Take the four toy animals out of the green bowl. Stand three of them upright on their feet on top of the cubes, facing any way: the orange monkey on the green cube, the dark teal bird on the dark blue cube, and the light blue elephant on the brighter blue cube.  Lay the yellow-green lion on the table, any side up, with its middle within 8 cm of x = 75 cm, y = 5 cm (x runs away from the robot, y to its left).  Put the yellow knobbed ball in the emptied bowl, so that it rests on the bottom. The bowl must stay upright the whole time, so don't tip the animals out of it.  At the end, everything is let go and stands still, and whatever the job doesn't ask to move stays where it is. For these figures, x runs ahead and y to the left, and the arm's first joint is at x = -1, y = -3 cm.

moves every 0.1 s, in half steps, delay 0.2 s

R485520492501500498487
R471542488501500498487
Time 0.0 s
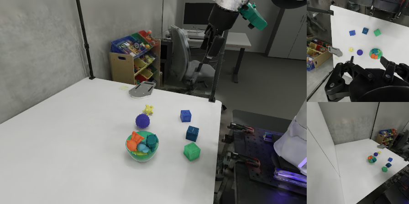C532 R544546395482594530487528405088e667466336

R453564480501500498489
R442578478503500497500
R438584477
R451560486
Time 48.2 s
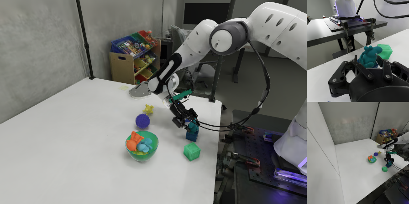C532 R554643409556538426419505441076e572528405

R471474539
R447460542505506504500
R432452538512514511500
R443458522511514509500
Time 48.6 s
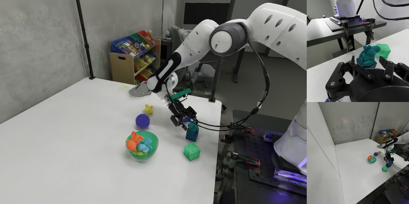C532 R551641413555540427419504441083e572529406

R436454497514524515500
R429454478518530522500
R423448464524536527500
R426438451527538529500
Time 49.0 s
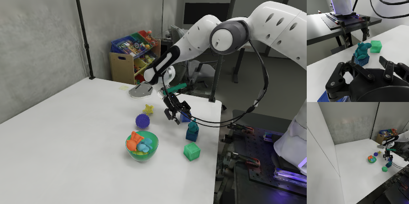C532 R542638417549548427416503446083e573526405

R430430444527540529500
R437428439527540529500
R442430436529540528500
R446432437529538528500
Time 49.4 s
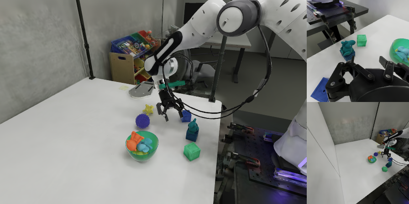C532 R525633414524566429407494463083e575509401

R449434437529538528500
R449436439529538528500
R451438441530540526500
R453440445530540526500
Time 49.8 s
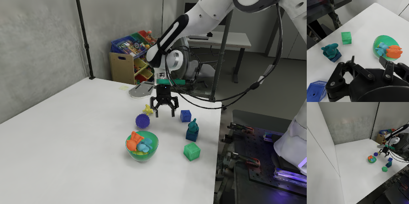C532 R512626409500578438404483478083e580493393

R454440446530540526500
R454440449530538526500
R459462450529534525500
R469480454524530521500
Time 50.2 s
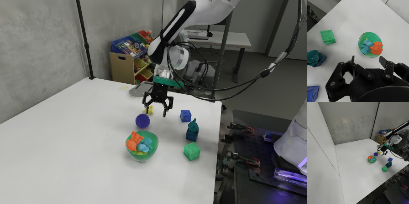C532 R499619403477585453405470493083e583482385

R479498460520524517500
R494504473515516510500
R502512483510510506500
R505516488506506505500
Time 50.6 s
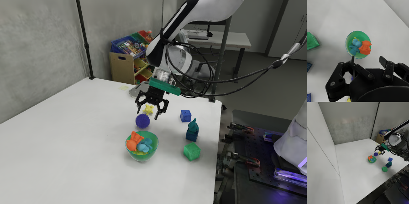C532 R491617398463586465408461502083e585479379

R506520490505506504500
R508524491505504504500
R506524490504504501500
R505524491
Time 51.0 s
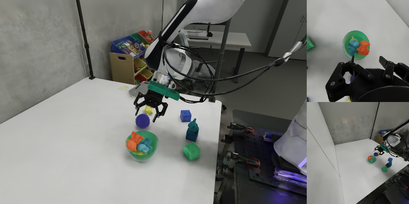C532 R489619396460586469409459504083e583479378

R502522491503502503500
R501520493
R500514494
R500510500
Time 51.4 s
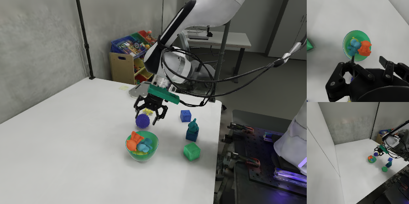C532 R489622395459586470409458504083e582480379

R502506501
R502504501
R503504503
R504504501
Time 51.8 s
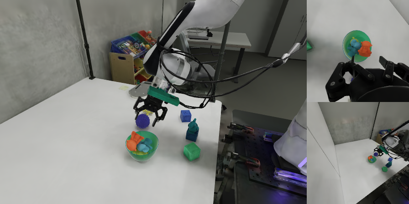C532 R488623394459586470409458504083e581481379

R504504501
R504502498
R504500498
R504500498
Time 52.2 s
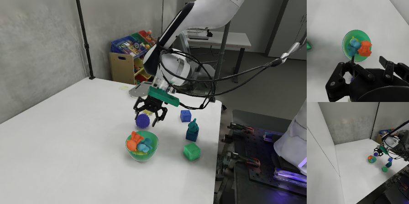C532 R488623394458586471410457504083e581481379

R504498501
R506498500
R504500498
R504500498
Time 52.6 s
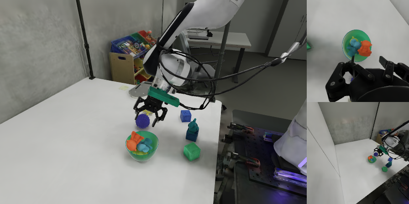C532 R488623395458586471410457504083e581482379

R504498498
R504498498
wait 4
R488516489
R476536479
R467556474
R462568477
R459564486
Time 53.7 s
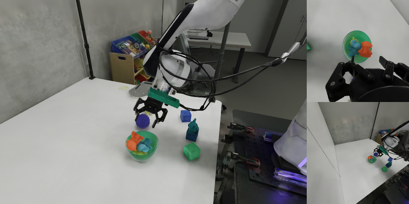C532 R488625393458586471410458504083e580482380

R458558493
R459550496
R462542498
R464534498
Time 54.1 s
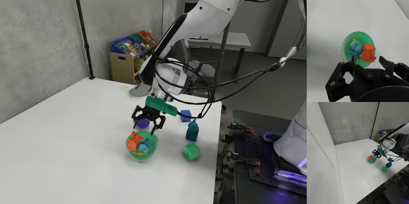C532 R486633389459586470409458504083e576488381

R467530498
R470528498
R470530498
R473526500
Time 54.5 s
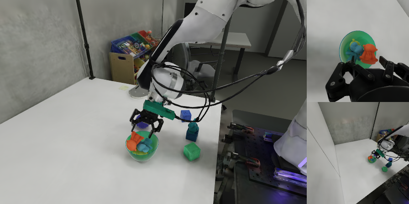C532 R484636388459586470409458504083e574491382

R473526500
R474526499
R476522500
R477518501
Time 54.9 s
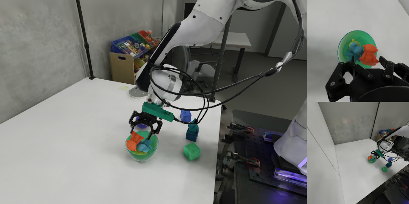C532 R483638388459586470409458504083e573493383

R479516503
R482514503
R482514503
R482514503
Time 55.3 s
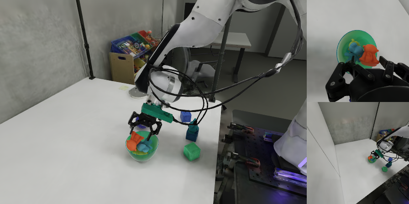C532 R482639387459586470409458504083e572494383

R485512502
R490510502
R495506503
R499502504
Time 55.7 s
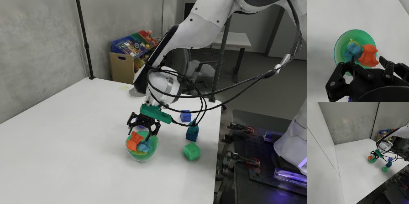C532 R480640387458586471410457504083e571495383

R502500504
R503498503
R503496500
R501496498
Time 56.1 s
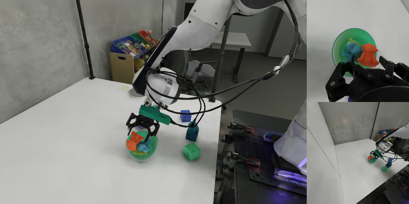C532 R480641388458586471410457504083e570496383

R501496498
R501496498
R501496498
R501496498
R501496498
R501496498500502500460
R501496498500502500460
R501496498500502500460
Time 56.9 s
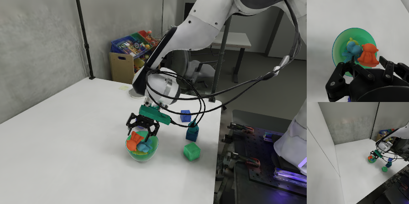C532 R480641388458586471410457504080e570496383

R501496498500500500460
R501496498500500500460
R501498498500500500460
R507472498500500500460
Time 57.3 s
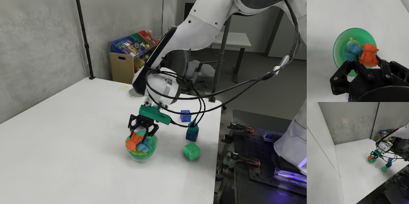C532 R480640388458586471410457504057e570496382

R511448496500500500460
R514418491500500497490
R519398485498498493490
R528406456494492479490
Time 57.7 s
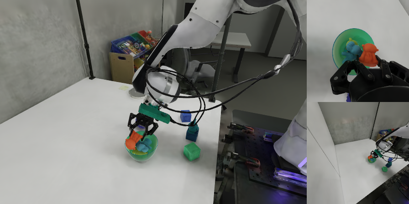C532 R479636388457586472410456505056e572492380

R540422431489486467490
R541452435491488468490
R547468429491488462490
R548476428489486458490
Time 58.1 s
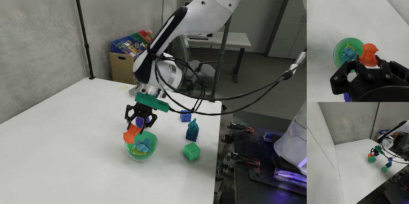C532 R479624383464588468407463502056e576485374

R543486445492488464490
R537488442492486461490
R534492434490484457490
R525498453492488464490
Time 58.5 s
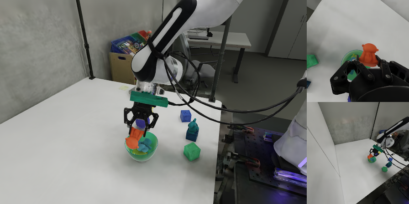C532 R483619371481590462402478497056e577481367

R521512449492488464490
R522530445492486461490
R519536458494488465490
R514554457495486463490
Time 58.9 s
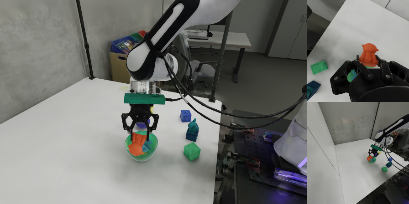C532 R488616359500589455401496491056e575482364

R515568452495486461490
R514570454496486462490
R513580452496486462490
R513584452495486463490
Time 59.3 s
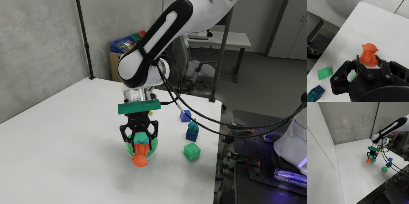C532 R491620350515586451401509485056e571486363

R511588451493486462490
R507572471497488470490
R504578474498488472490
R504582477497490473490
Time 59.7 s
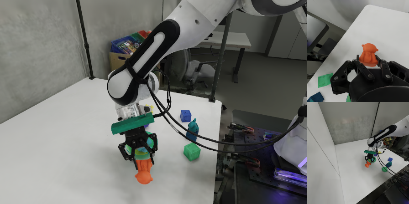C532 R494630340532580449406524478055e562498361

R506582476495490472490
R505578483498490475490
R502574491500492479490
R500566500500494482490
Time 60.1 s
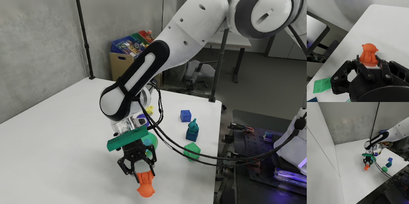C532 R495639334542574448409533473055e557509360

R500558506500494484490
R499550510501494487490
R501544511502496489490
R502536510502496491490
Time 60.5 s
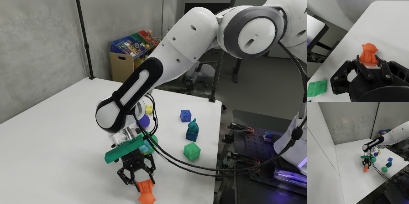C532 R495645333547572448412537471055e554518360

R504532511502496491490
R506532511502496491490
R506530511502498491490
R508530512504498493490
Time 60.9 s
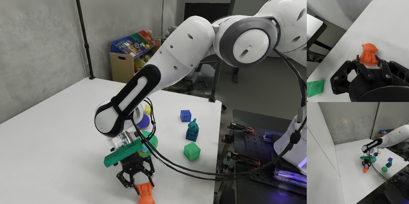C532 R494649332548571448412538470055e553523360

R508530512504498493490
R508526512504498493490
R505522512504498493490
R505520512504498493490
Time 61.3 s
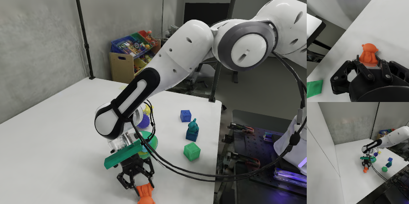C532 R494651332548570448412538470055e552525360

R508518512504498493490
R508516512504498493490
R511516512504498493490
R508514509502498494490
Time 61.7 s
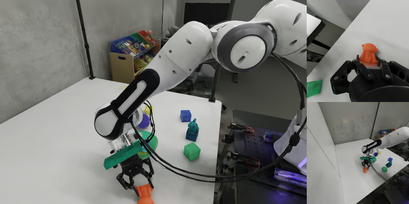C532 R494652333549571449413539470055e552526360

R503510505
R502504504
hold
R499496502
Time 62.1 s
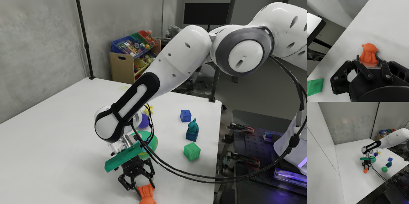C532 R495654334551570450414541470055e552528361

hold
hold
hold
hold
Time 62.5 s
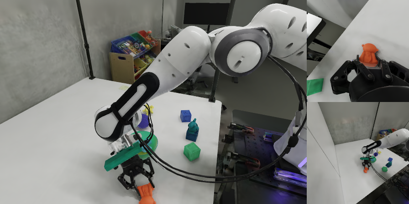C532 R495654334551570450414541470055e552529361

hold
hold
R502500501500500500528
R502500501500500500528
R503500500500500500528
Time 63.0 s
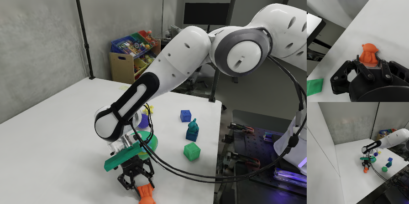C532 R495654334551570450414541470055e552529361

R503500500500500500521
R488480514500500500512
R475462529
R466446526512498505493
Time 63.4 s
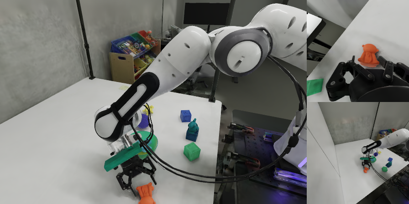C532 R495653334551570450414541470084e552528361

R463436521525496511493
R477444499538494515495
R492454479547492520500
R508466464552492522500
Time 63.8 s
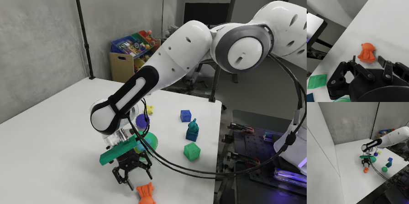C532 R490647337550573453413541471076e552525360

R519472463555492522500
R523472467555492522500
R525470474554494524500
R523468477553494525500
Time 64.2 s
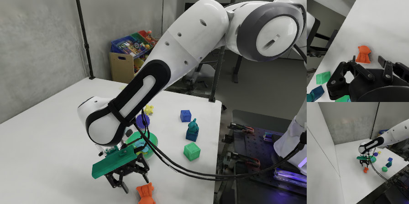C532 R488643329543588479411539478077e556512347

R521466479553494525500
R519466479551494527500
R517466478550494525500
R514468475550494525500
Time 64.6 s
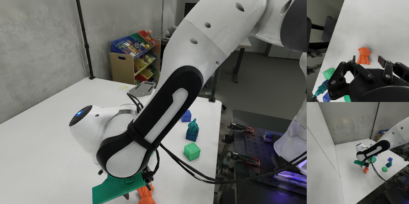C532 R489640324535594502408535483077e560504334

R511468475550494525500
R508468475548492527500
R507470474547492525500
R508488485547492525500
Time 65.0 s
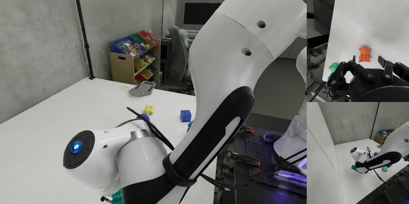C532 R491635318523592532405528489077e568501319

R508506499547492523500
R507524519536494516500
R503532530523496510500
R499530534513498506500
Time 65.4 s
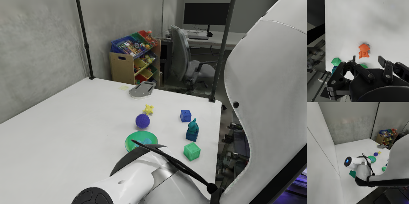C532 R492634314511584553402519491077e573502309

R494524532506498505500
R490518523
R491518516
R494520513500496503500
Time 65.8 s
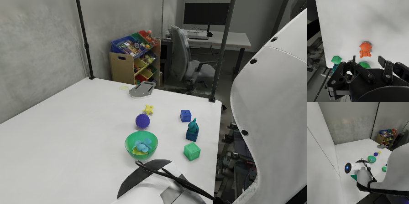C532 R493637318510581558402518492077e574505305

R495522512
R495518509
R493514508
R493510505
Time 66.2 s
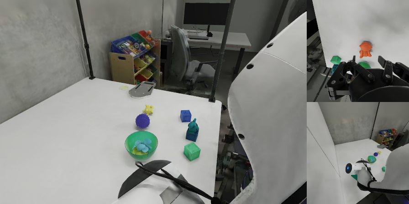C532 R493639320510580559402518492077e573506305

R492508503
R492508503
R492508503
R495506503
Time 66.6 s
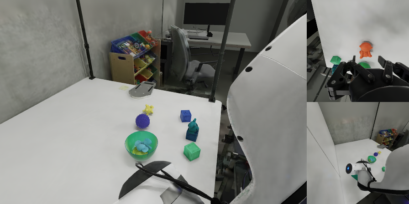C532 R493639320510580559402518492077e573507305

R497504503
hold
hold
hold
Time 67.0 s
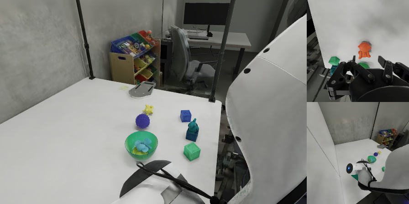C532 R492641321508581558402516491077e573507305

hold
R502518513
R502540525
R504556538
R504562541
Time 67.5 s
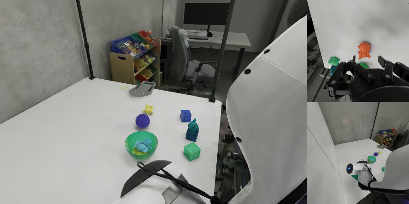C532 R493642322508581559402516491077e573508305

R502552534
R499542528
R497532521
R498526517
